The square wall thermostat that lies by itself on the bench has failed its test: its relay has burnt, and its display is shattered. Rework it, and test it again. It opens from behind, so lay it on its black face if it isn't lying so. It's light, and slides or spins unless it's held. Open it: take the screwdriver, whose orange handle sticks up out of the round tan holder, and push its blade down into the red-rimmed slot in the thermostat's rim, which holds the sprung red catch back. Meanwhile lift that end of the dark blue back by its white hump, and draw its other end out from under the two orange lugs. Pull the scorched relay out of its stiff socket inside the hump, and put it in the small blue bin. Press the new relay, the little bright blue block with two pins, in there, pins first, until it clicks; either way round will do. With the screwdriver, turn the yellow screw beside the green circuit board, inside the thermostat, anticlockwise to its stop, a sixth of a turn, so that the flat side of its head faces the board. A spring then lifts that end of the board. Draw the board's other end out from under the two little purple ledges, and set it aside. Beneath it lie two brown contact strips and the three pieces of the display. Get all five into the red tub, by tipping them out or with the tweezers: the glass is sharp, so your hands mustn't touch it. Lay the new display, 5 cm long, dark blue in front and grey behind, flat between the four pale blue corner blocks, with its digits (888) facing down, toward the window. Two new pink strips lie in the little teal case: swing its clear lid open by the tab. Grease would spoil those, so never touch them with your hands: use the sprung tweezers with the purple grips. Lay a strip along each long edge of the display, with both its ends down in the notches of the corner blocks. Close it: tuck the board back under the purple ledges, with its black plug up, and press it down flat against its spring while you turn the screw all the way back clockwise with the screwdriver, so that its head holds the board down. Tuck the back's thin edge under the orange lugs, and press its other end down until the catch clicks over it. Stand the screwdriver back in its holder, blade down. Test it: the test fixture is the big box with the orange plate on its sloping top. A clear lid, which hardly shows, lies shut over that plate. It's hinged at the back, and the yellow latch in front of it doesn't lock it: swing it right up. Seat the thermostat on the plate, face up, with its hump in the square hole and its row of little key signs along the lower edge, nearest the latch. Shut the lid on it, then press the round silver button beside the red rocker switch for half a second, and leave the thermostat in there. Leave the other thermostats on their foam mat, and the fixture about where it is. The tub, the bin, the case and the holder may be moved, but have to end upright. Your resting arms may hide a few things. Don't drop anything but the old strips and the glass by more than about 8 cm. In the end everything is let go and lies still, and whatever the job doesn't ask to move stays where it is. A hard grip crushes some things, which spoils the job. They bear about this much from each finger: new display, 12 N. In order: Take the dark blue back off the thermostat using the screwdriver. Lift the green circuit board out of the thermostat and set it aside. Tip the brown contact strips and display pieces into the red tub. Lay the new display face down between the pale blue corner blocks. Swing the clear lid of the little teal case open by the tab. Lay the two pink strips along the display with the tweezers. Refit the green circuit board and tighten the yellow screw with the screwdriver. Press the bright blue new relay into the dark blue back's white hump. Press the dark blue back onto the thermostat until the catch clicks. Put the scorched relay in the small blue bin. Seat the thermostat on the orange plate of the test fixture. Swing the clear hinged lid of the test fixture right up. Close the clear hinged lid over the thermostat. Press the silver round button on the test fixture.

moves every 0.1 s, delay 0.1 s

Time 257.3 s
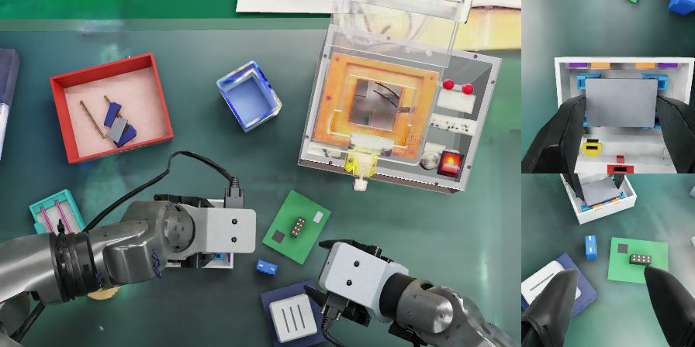C581 R519695252431566528539501592049e576649208 L487712264528596503498504400049e439653246

L500504500
L500502500
hold
hold
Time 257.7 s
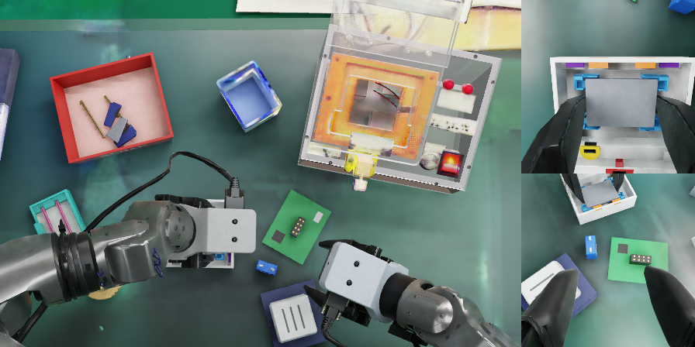C581 R519695252431566528539501592049e576649208 L487712264527596503498503400049e439654246

hold
hold
hold
L500501499499500500514
hold
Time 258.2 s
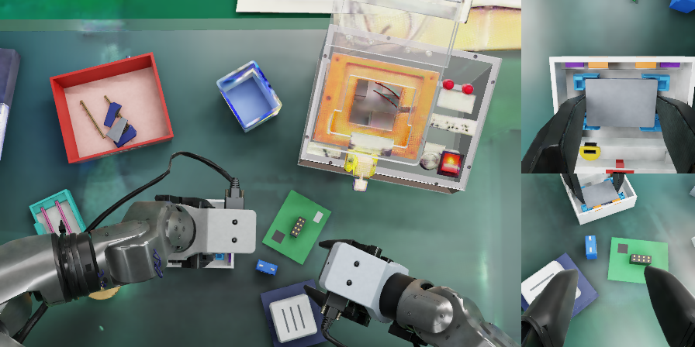C581 R519695252431566528539501592049e576649208 L487713264528596503498504400052e439654246

hold
L499500500499500500493
L499500500499500500493
L499500500500500500495
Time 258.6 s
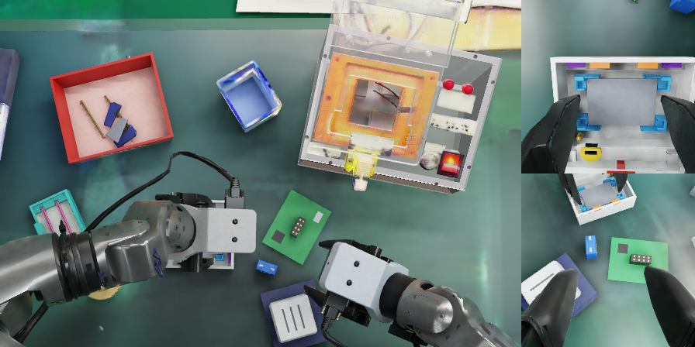C581 R519695252431566528539501592049e576649208 L487713264528596502498503400057e439654246

hold
hold
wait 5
L500490500
L501480500
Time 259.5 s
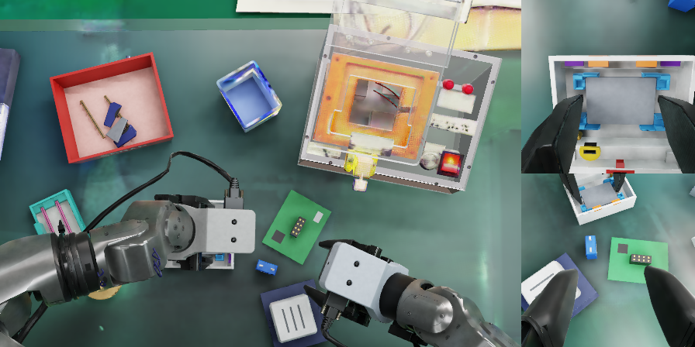C581 R519695252431566528539501592049e576649208 L487713264527596502498503400054e439654246

L501471501
L502470499
L479475503497499496500
L457480506496499493500
